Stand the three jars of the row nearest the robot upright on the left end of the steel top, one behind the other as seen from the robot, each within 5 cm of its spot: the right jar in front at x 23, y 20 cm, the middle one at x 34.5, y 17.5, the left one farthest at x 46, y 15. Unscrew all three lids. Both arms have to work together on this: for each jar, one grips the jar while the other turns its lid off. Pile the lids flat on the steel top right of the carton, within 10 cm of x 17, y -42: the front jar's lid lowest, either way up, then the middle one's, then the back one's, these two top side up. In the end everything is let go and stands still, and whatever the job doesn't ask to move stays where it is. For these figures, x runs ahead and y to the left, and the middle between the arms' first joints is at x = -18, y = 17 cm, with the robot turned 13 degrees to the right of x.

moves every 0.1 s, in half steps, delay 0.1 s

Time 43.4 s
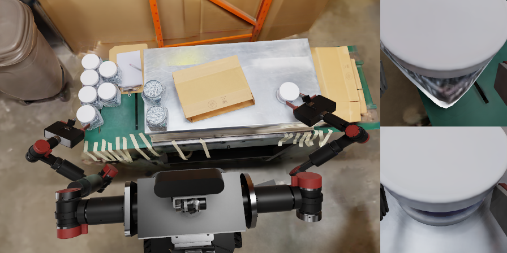C573 R616775366457559569585500553067e615781279 L365801347528567569593500462070e400784270

R500522500 L507500517
R500510500 L503500510
hold
R500500500500500500514
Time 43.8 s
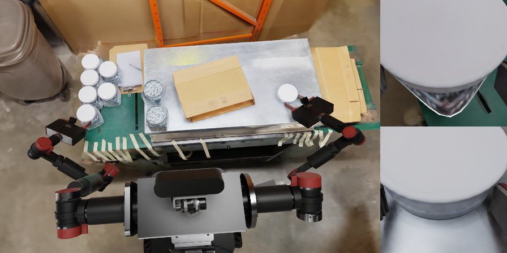C573 R616779366457559569585500553067e614783277 L366802349528567568592500462070e401783271

hold
hold
hold
hold
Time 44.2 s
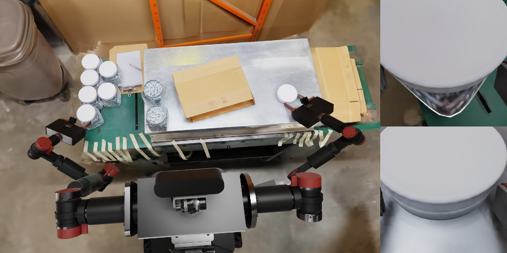C573 R616779366457559569585500553071e614783277 L366802349528567568592500462070e401783271

hold
R507494488
R514488477
R514466475492500495500
R513448479487500491500e560468530
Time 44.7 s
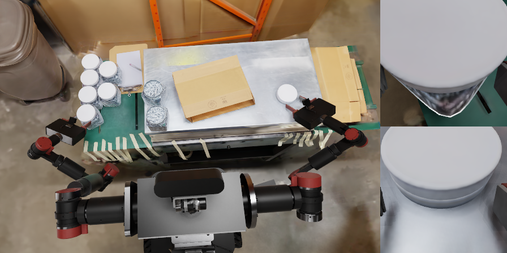C573 R618776361457561566585501553071e617781278 L366802349528567568593500462070e401783271

R513454485489500491500e552470528
R511466489492500493500
R504482496
R502494500
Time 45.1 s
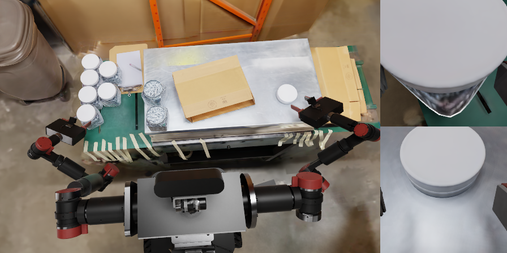C573 R620769359460567563585501553071e624777282 L366802349528567568593500462070e401783271

hold
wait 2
L500500494500496500500
L499500490500494500500
L500500498
